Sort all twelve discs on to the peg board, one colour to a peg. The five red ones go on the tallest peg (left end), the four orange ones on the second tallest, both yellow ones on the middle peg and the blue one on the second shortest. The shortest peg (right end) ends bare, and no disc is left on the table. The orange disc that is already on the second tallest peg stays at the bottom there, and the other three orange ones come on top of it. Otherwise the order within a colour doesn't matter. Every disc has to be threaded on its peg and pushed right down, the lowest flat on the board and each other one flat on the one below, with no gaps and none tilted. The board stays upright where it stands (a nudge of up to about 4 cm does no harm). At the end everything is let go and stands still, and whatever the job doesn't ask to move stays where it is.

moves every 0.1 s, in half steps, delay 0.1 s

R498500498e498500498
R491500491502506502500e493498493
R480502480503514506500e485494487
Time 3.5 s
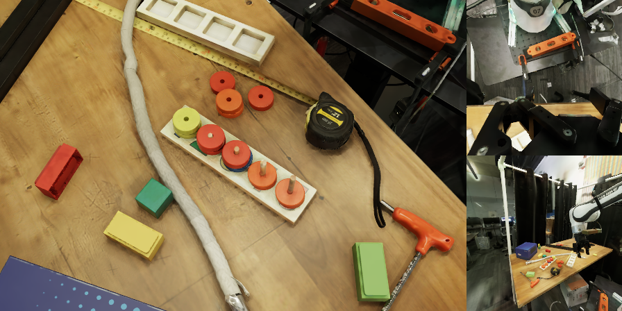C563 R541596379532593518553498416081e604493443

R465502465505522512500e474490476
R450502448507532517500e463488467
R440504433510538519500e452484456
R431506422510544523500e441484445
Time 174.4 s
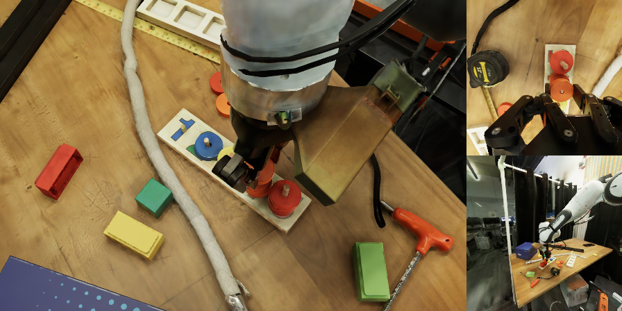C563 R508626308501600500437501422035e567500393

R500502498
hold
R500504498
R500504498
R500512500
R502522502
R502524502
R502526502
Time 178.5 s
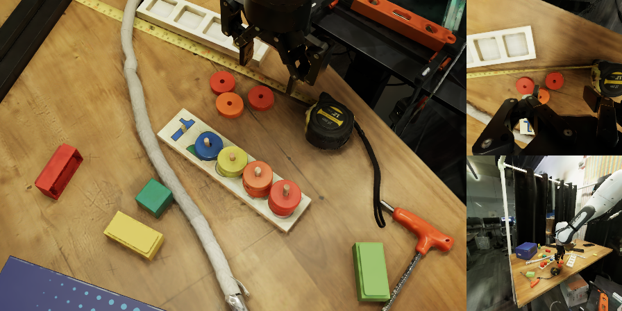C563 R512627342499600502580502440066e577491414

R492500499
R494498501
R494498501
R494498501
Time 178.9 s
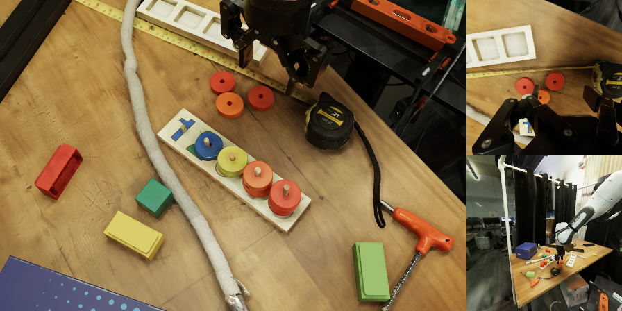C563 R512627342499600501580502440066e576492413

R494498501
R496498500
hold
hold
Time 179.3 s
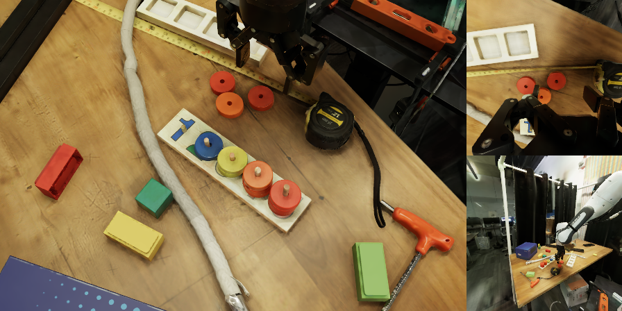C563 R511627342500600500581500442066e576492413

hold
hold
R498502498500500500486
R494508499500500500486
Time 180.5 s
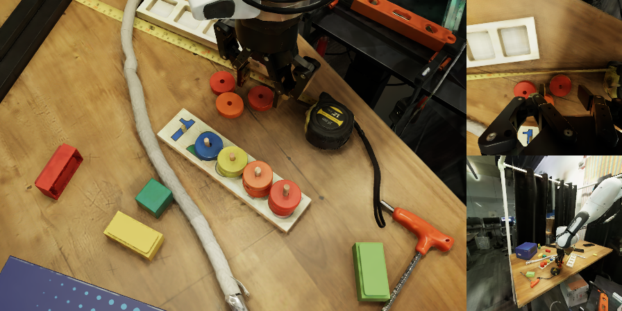C563 R510636342500600500581500442051e571494407

R504514500
R504508500
R504504500
R504504500
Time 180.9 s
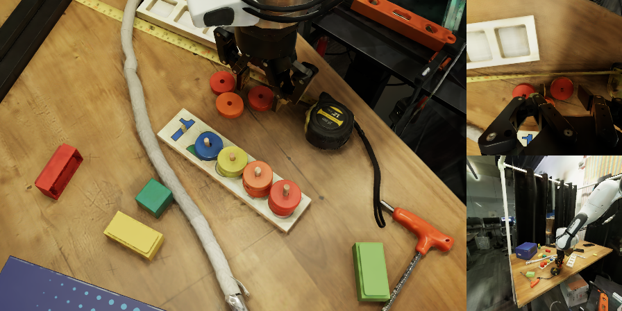C563 R510637342500600500581500442051e570494406

R504504500
R504504500
R504504500
R504504500
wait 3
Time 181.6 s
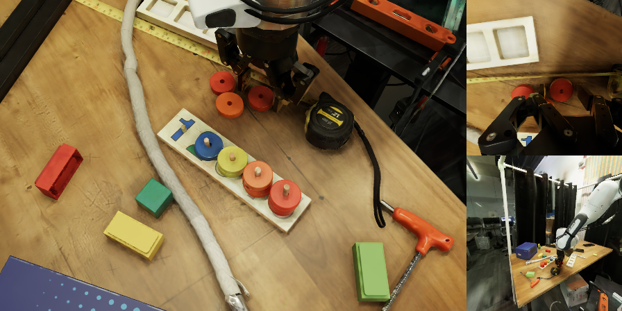C563 R510638342500600500581500442051e570494406

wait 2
R500498500500502500473
R500498500500500500473
R500498500500500500476
R500498500500500500486
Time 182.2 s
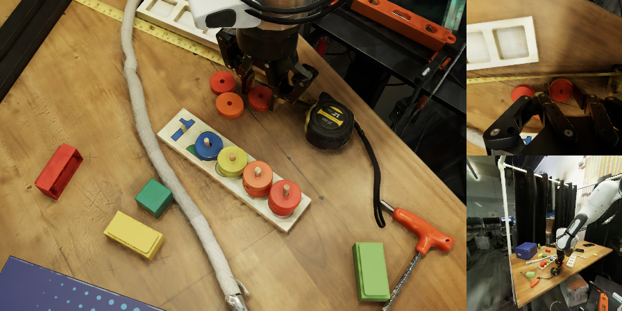C563 R510638342500600500581500442036e570494406

R500498500500500500489
R500498500500500500489
R500498500500500500489
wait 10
R500486500
R500474500
R500442496500504500490
R502416496502508498490
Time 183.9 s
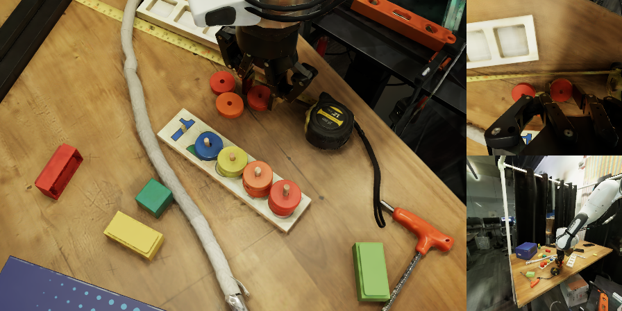C563 R510636341499600499581500442035e572494408

R508394483502526498490
R510382473502542498490
R514402455504562498490
R515426443506576499490
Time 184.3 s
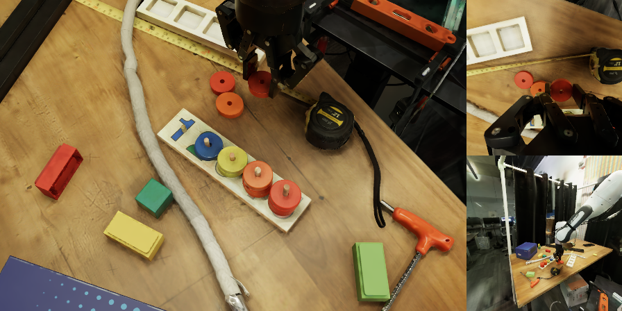C563 R510620337500600497571498429035e576492413

R514462433506588499490
R512486429508592499490
R508504426508594499490
R505512424510596499490
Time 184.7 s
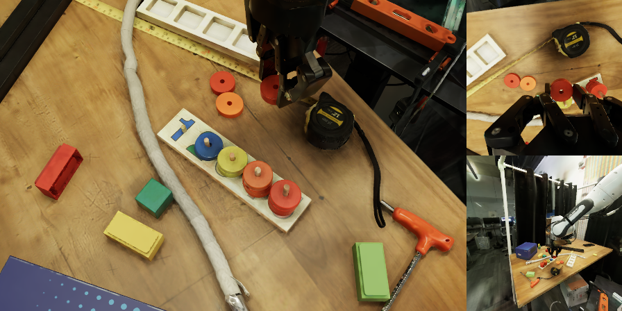C563 R514614326500600496534496406035e578492412

R501514422510596497490
R501514422510596497490
R499514420508596497490
R499514420508596499490
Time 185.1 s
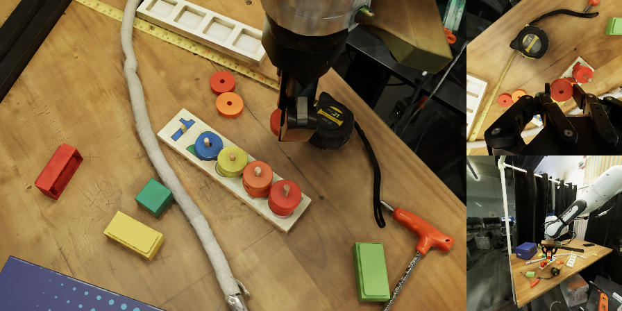C563 R516614314500600496486496401035e575494406

R498514426510590499490
R500514432510584499490
R497514448510564499490
R493514463510548501490
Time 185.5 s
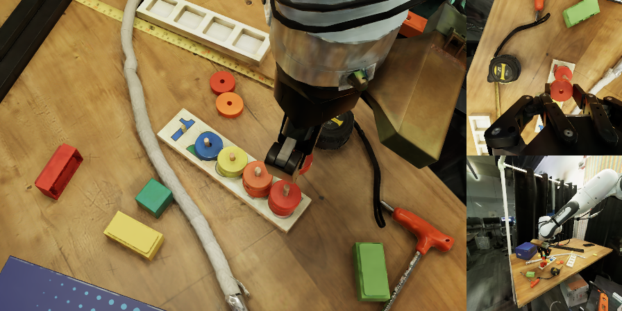C563 R518614303501600496448497415035e573496399

R490520481510530501490
R489526493510518501490
R488536501508510501490
R490546503508506501490
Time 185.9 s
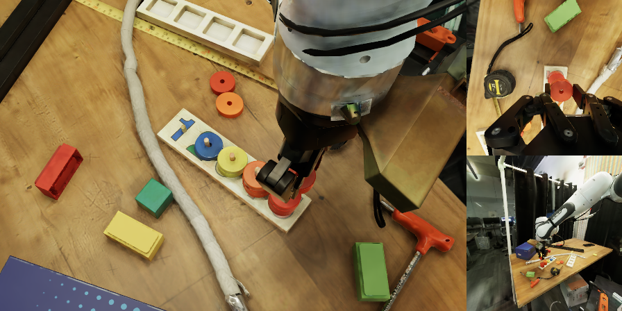C563 R518616301501600497439498421035e571498396

R488542503508506503490
R488534501506506503490
R486524499504506504490
R486516497504504504490
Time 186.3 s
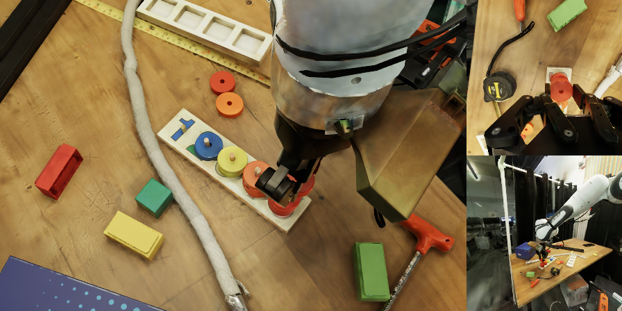C563 R518620301502600499439500421035e570498394

R486514499504504504490
R486512499504504504490
R486512499504504504490
R488512497
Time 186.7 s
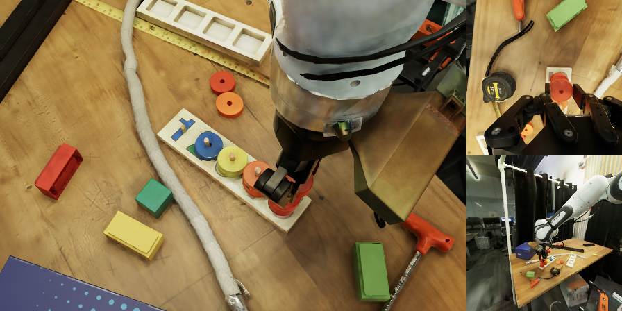C563 R517620302501600499438500422035e570499394

R492510497
R496506496
hold
hold
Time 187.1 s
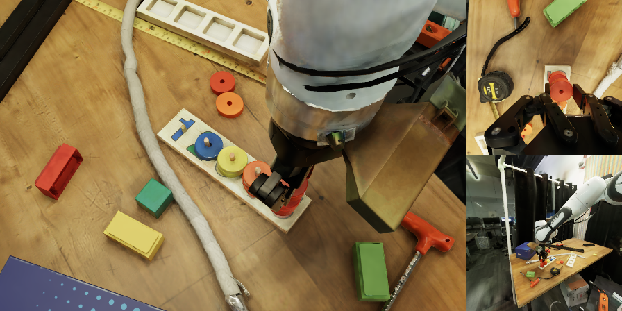C563 R516622301500600500437500422035e570499392

hold
hold
hold
R502498504
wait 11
R500502504
R500504502
R500506502
R500506502
R500506500
R498506500
R498506498
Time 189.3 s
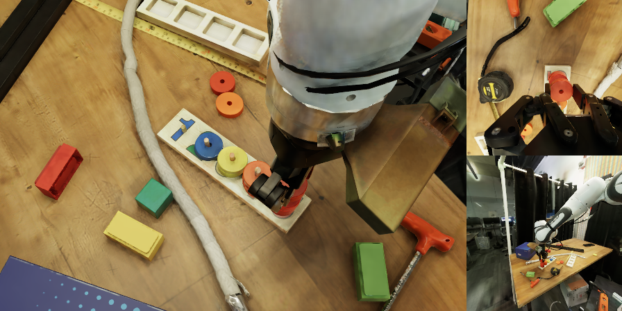C563 R517622302500600501437501422035e570500392

R498506498
R498506498
R498506498
R498506498
R498506496
R496504496
R496504496
R498504496
R498506498
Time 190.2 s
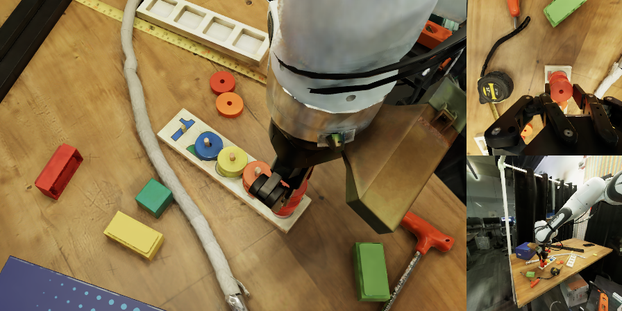C563 R516622301500600500437500422035e570500392

R498504498
hold
R498504498
R498504498
R498504498
R498504498
R498506498
R498506498
R498508498
R498510498
R500520500
R502530502
R502534502
R502540502
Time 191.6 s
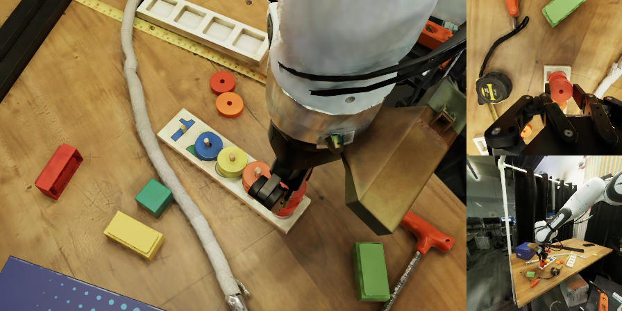C563 R516622301500600500437500422035e569500392

R502540504
R502540504
R502540504
R502540504
R502540504
R503540506
R503540506
R503540506
R502514504
R500486500
R500486500
R502488502
R502488502
R502488502
R502488502
R502488502
R502488504
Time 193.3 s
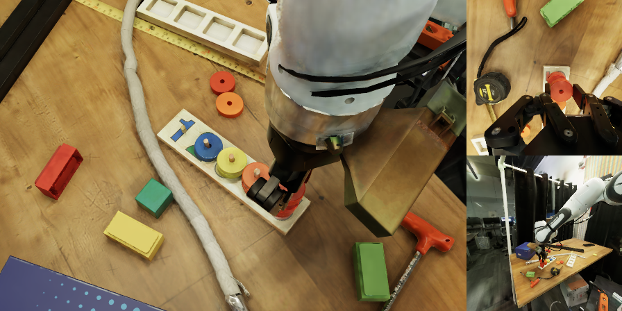C563 R516622300499600499437499422035e569500392

R504490504
R504492504
R504494504
R502496502
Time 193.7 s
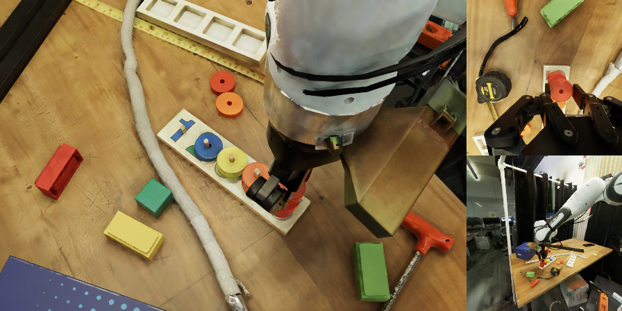C563 R516621300500600500437500422035e569500392

R502498502
R502498502
R502498502
hold
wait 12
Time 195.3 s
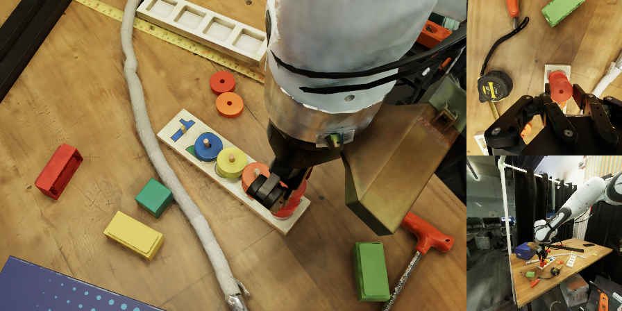C563 R516621301500600501437501422035e570500392

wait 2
R500504498
R500508498
R500508498
R498508496
R499506494
R499506494
R499506494
R499508494
R497508494
R497508494
R497506492
R497508492
R497508492
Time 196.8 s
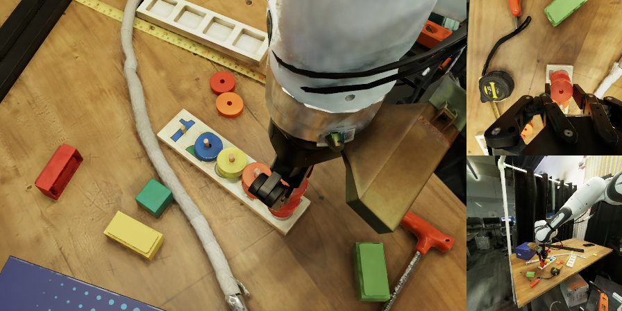C563 R516622301500600501437501422035e570500392

R499508494
R498506496
R498504496
hold
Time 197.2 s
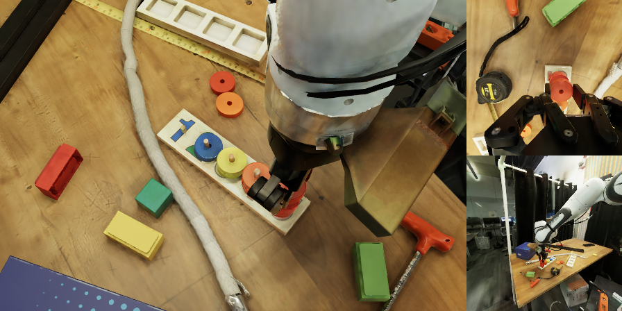C563 R516622301500600500437500422035e569500392

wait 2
R500504498
hold
R500504498
R500504498
R500506498
R500508498
R500508498
R500508498
R500508498
R500508498
R500508498
R500508498
R500508498
R500508498
R500508498
R500498498
R500488498
R500488498
R500488498
R500488500
R500488500
R500488502
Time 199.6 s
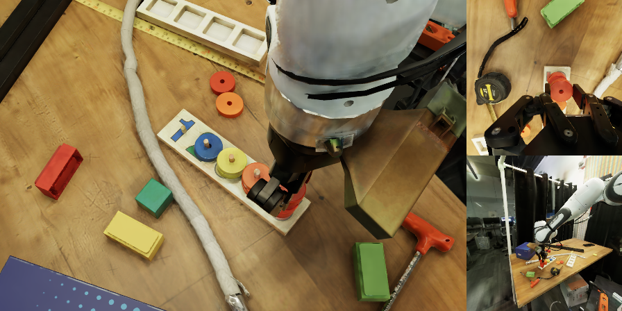C563 R516622300500600500437500422035e569500391

R502490504
R501492506
R503494506
R503494506
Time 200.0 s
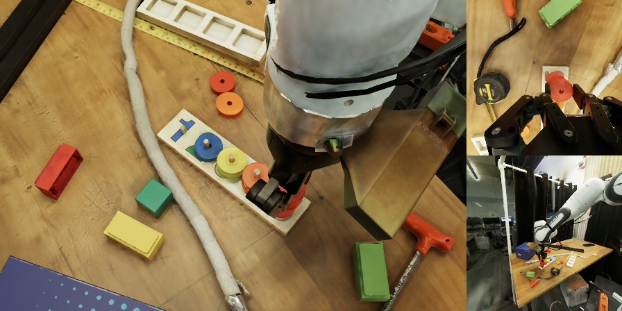C563 R516622300500600500437500422035e569500391

R501496506
R502496504
R502496504
R502496502
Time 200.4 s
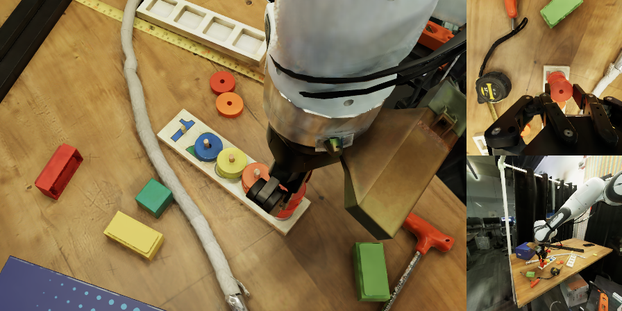C563 R516621300500600500437500422035e569500392

hold
hold
hold
hold
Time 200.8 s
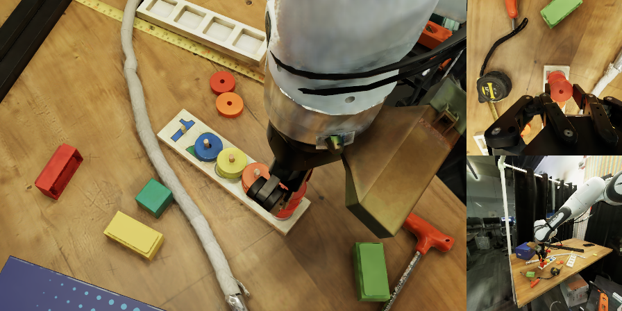C563 R516621300500600501437501422035e569500392

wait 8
R500504500
R500506500
R500508500
R498508498
R498506496
R496506496
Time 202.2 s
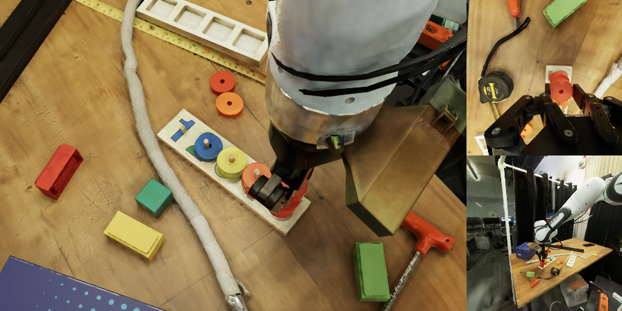C563 R516622301501600501437501422035e569500392

R497506494
R497506494
R497506494
R497506494
R497506494
R496506496
R498506496
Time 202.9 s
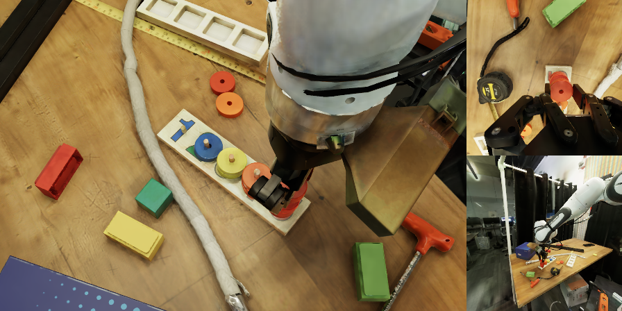C563 R516622301500600500437500422035e569500392

R498506498
R498504498
hold
hold
